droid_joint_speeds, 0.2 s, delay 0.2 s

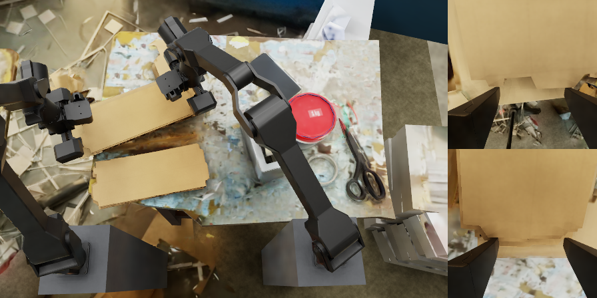R joints 34 151 120 -49 -5 -83, 436 34 76, 10 16 -98, 89 43 16, 66. L joints 14 118 59 -30 7 87, 320 326 70, 4 -11 -99, -96 -29 -1, 66. Camera -59 -57 982, 34 0 -94, -3 -100 -1

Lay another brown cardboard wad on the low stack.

[0.14, -0.64, -1.23, 0.59, 0.07, 0.33, 0.23, 0.01, -0.30, -0.52, 0.21, 0.00, 0.22, 0.23]
